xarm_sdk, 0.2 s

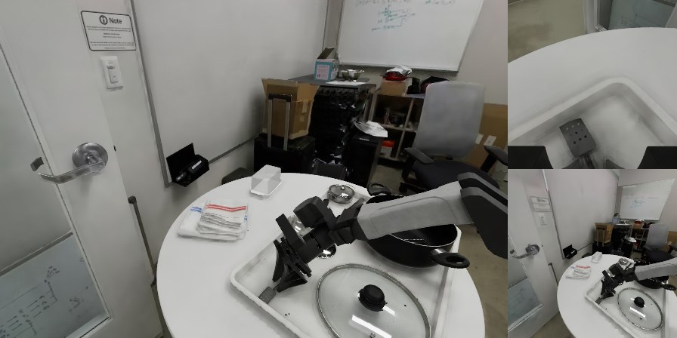R 606 221 17, 39 72 -57, 87 -49 -2, 29. Camera 346 590 579, 62 -64 -46, -71 -70 1
arm.set_servo_cartesian([606.0, 221.4, 17.4, -178.3, -54.9, 59.3])
arm.set_gripper_position(339)

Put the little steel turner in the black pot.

arm.set_servo_cartesian([604.3, 220.5, 14.3, -178.2, -54.2, 58.6])
arm.set_gripper_position(337)
